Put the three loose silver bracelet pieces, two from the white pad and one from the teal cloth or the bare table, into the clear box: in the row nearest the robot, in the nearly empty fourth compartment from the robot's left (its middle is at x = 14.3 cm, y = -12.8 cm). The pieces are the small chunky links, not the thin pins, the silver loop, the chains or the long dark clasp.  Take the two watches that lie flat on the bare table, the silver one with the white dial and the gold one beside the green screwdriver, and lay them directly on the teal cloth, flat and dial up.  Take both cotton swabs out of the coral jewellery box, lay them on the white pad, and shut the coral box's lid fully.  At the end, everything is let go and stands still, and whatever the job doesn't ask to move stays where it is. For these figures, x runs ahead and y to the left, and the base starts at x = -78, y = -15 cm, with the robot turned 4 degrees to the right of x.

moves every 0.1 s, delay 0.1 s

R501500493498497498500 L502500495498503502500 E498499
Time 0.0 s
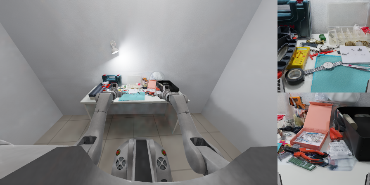C530 R566617442500545590600497501119e557594285 L450612443500542591600502499119e441593286 E500530

R502499486496494496500 L504501489496506504500
R504499478493490493490 L504500482493510507490
R505500472491487492491 L504499478491512508490
R509499471491487491490 L503498478491513509490
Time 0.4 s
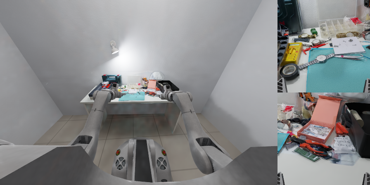C530 R566617435493551586599492513111e565595285 L453613438507549587599508488111e435591287 E500530

R509497472492487490494 L504498478491513509494
R509496471492487490491 L502497477491513509490
R510496471491487491494 L502496477492513509493
R511496471491487491490 L501496478492513509491
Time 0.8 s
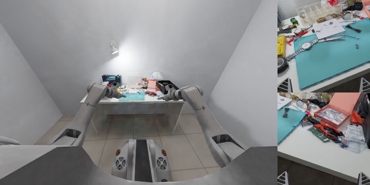C530 R567617423484563576593483534097e584592286 L457613428517561577593517467097e421582291 E500530

R512495472492487490494 L502497478491513509494
R511495472492487490491 L500496478491512510490
R512494473492487490494 L497494479492511511493
R515493474492488489490 L492492478491512512491e466426516
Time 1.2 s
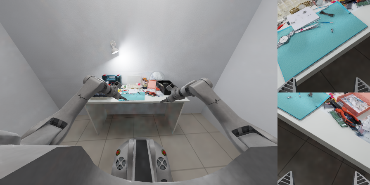C530 R567617410477574563581479555083e603583288 L464615418525572564582520446083e408566295 E500530

R515492474492488490494e543455506 L487489480491512512494e478433515
R515490475493488490491 L489484487494511510490
R514487477494488490494 L499486485494512509493
R510489476493487491490 L502487484494513509491
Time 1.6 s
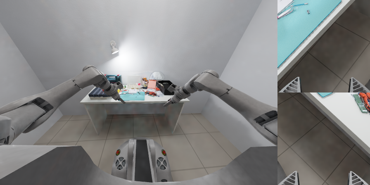C530 R570617398477585548566477572069e618567290 L464616407524585547566521428069e400542302 E500530

R510488477493487491494 L503484486494513509494
R510486479494487491491 L504484487494513508490e507453514
R508485479494487492494 L504484488494512508493e509455514
R508486479494486492490 L506482488494512507491
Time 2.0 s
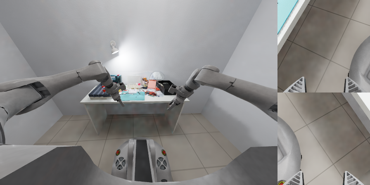C530 R573617385480593531547481586055e625553292 L466617397520593530548518414055e403526308 E500530

R507486479494486492494 L508484488495514508494
R506487478494486492491e506471505 L509487486494514508490
R505489477493486492494e504471506 L510488485493514508493
R503484493498492495500 L507489495497508504500
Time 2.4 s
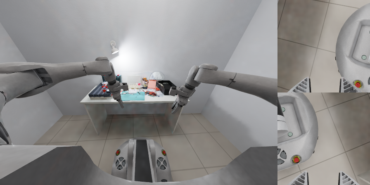C530 R575617372487598515527489596042e628544293 L469615387513598515529511405041e408514313 E500530

R502486495499493496494 L507491496498507504494
R502495484496492495493 L505497489496509505493e517476507
R501496484495492495500 L507495490496509505500e519473506
R500491496499495497500 L506489501500505502500
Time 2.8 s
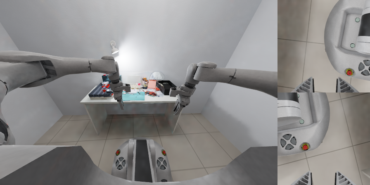C530 R577615366493599507515494599033e629538294 L470615382508599507517505402033e414506316 E500530

R500488500500495498494 L506493497499504502494
R500495493498495498494 L504498491497505503494
R499493495499495498500 L504498494497505502500e514483503
R500495495499496498500 L503497498498504502500e513482502
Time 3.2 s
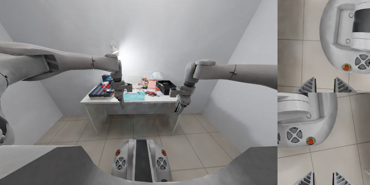C530 R577613363496600504509496600026e629532295 L472614379504600502510502401026e419501318 E500530

R499496495498496498500 L504493501500503502500
R499496495498497498500 L505496496499503502500
R500495497499497499500 L504499493498504502500
R500496496499497499500 L503499496498503501500e511487500
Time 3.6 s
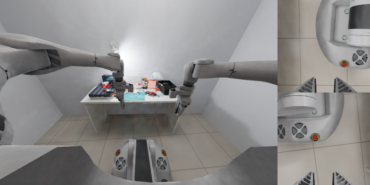C530 R577613360499600501504499600026e629528296 L473613378501600500506500400026e423497318 E500530

R500497498 Le508489499
R499497500 L502494505
L502497502
hold
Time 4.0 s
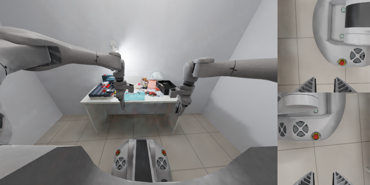C530 R578612360500600501502499600026e629526297 L473613377501600499504499400026e425495319 E500530

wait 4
B505501500
B510501500
B514501500
B518502500
B520502500
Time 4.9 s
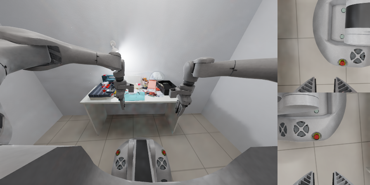C531 R570613362500600500503500600026e621527299 L466613381501600499503499400026e418495322 E500530

B521503500
B522503500
B522503500
B522503500
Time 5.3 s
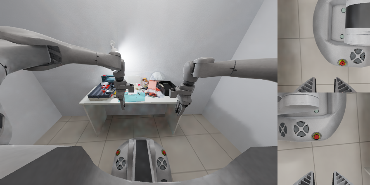C530 R574607361500600500503500600026e624521297 L470608380501600499503499400026e421490322 E500530

B522503500
B521503500
B521503500
B521503500
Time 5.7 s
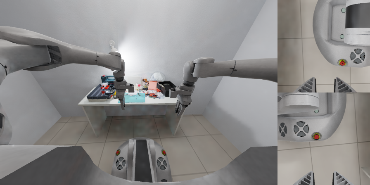C530 R573609358500600500502500600026e624523295 L469609377501600499503499400026e421491318 E500530

B521504500
B522504500
B522504500
B522503500
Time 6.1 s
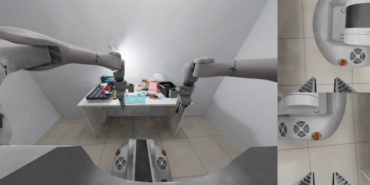C530 R572609357500600500503500600026e623523294 L468610376501600499503499400026e419492317 E500530

B522503500
B521503500
B521503500
B521503500
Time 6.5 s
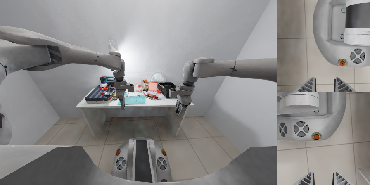C530 R569610361500600500502500600026e620524298 L465611379501600499504499400026e417493320 E500530

B521503500
B521503500
B522504500
B522504500
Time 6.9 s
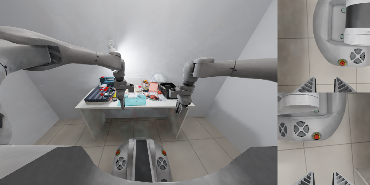C530 R571608357500600500502500600026e622522294 L467608375501600499503499400026e418490317 E500530

B522504500
B522504500
B521503500
B521503500
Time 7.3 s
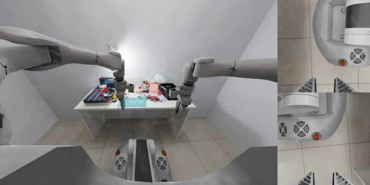C530 R573605360500600500502500600026e624519297 L469605378501600499504499400026e421487318 E500530

B521503500
B521503500
B522503500
B522503500
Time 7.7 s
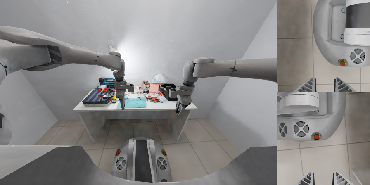C530 R574607357500600500503500600026e624521293 L470608376501600499503499400026e421490317 E500530

B522503500
B522504500
B521504500
B521504500
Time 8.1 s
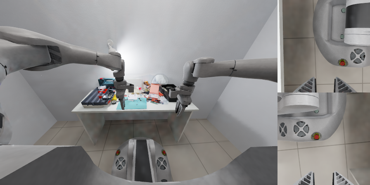C530 R573613358500600500503500600026e624527294 L470613377501600499502499400026e421495319 E500530

B521503500
B521503500
B521503500
B522503500
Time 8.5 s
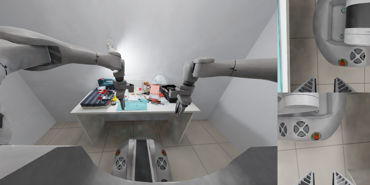C530 R570614361500600500502500600026e621528298 L466615380501600499503499400026e417496321 E500530

B522503500
B522503500
B522503500
B521504500
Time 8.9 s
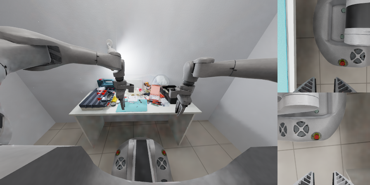C530 R574610357500600500503500600026e624524293 L470610376501600499503499400026e421492317 E500530

B521504500
B521504500
B521503500
B521503500
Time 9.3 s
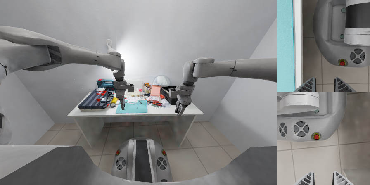C530 R574610358500600500502500600026e625524295 L470611377501600499503499400026e422493318 E500530

B522503500
B522503500
B522503500
B522503500
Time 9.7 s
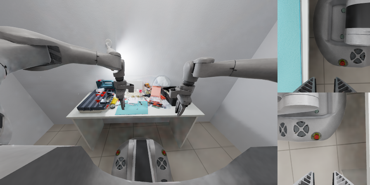C531 R574610359500600500502500600026e626524296 L470610377501600499504499400026e422492317 E500530

B521504500
B521504500
B521504500
B521503500
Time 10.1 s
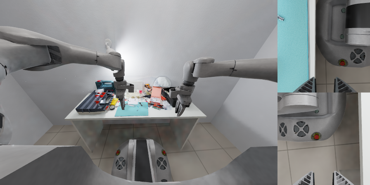C530 R571609357500600500502500600026e622523294 L467610375501600499503499400026e419492316 E500530

B522503500
B522503500
B522503500
B522503500
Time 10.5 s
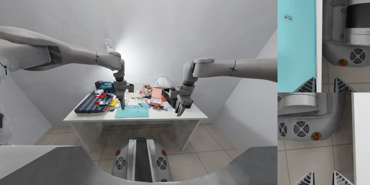C531 R570612358500600500503500600026e621526295 L466612377501600499503499400026e418494318 E500530

B521503500
B521503500
B521504500
B521504500
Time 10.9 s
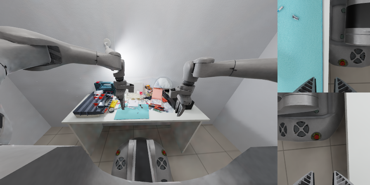C530 R576605357500600500502500600026e626519293 L472606375501600499503499400026e423488316 E500530

B521504500
B522503500
B522503500
B522503500
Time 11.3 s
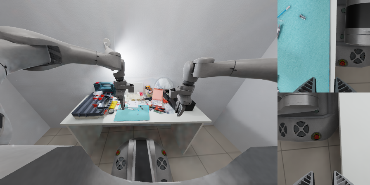C530 R573612361500600500502500600026e624525298 L469612380501600499504499400026e421494320 E500530

B522503500
B521503500
B521503500
B521504500
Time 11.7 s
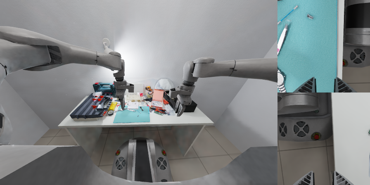C530 R574608360500600500502500600026e625522297 L470609378501600499504499400026e422491318 E500530

B521504500
B521504500
B522503500
B522503500
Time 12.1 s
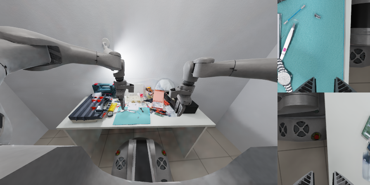C530 R572609353500600500502500600026e623523290 L468609371501600499504499400026e419491312 E500530

B522503500
B522503500
B521503500
B521503500
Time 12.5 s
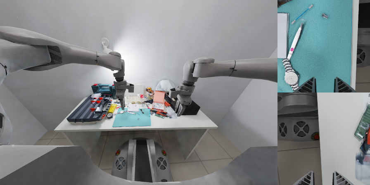C530 R571605360500600500502500600026e622519297 L466606378501600499504499400026e418487319 E500530

B521503500
B521504500
B522504500
B522504500
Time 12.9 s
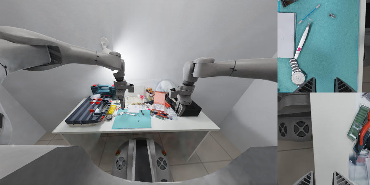C530 R571609357500600500504500600026e620523293 L467610377501600499502499400026e418492319 E500530

B522503500
B522503500
B521503500
B521503500
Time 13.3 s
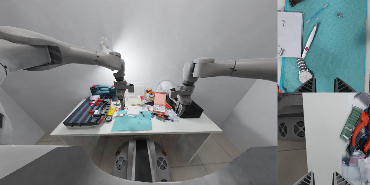C529 R572608357500600500504500600026e622522293 L468608377501600499502499400026e419490319 E500530

B521503500
B521503500
B521503500
B522504500
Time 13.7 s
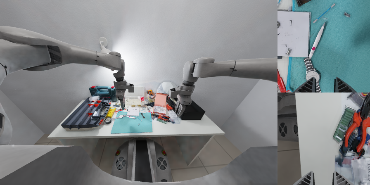C530 R572611362500600500503500600026e623525299 L468611381501600499503499400026e419493323 E500530

B522504500
B522504500
B522503500
B521503500
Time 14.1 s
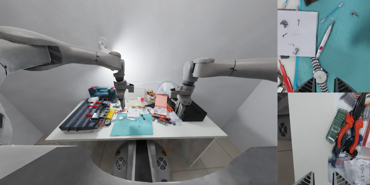C530 R576605358500600500502500600026e627519295 L472605376501600499504499400026e423487317 E500530

B521503500
B521503500
B521503500
B522503500
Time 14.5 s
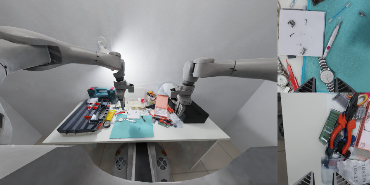C531 R574611358500600500502500600026e625524295 L470611377501600499503499400026e422493318 E500530

B522504500
B522504500
B522504500
B521503500
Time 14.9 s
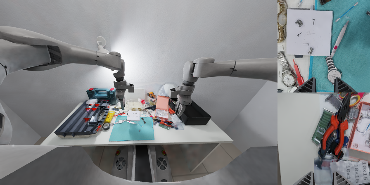C530 R573611358500600500502500600026e624525295 L469611377501600499504499400026e420493318 E500530

B521503500
B521503500
B521503500
B521503500
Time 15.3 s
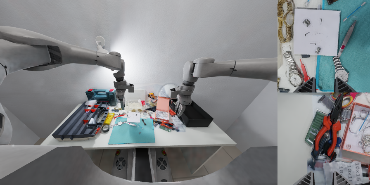C531 R574611356500600500502500600026e625525293 L470611374501600499504499400026e422493315 E500530

B522503500
B522504500
B517503500
B512503500
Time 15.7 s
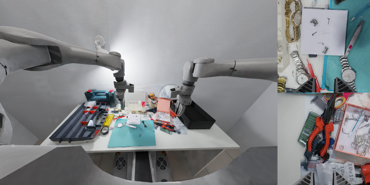C530 R571610357500600500503500600026e621524293 L467610376501600499503499400026e418492317 E500530

B507502500
hold
hold
hold
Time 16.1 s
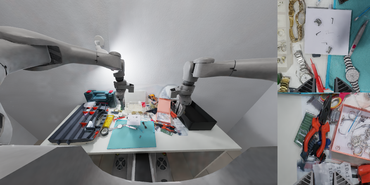C530 R571610355500600500503500600026e621524292 L467611375501600499503499400026e419493316 E500530

hold
L506505501500505500500
L513510502500510500500
L518516503500515501500
L522520503500519501500
L525522503500520500500
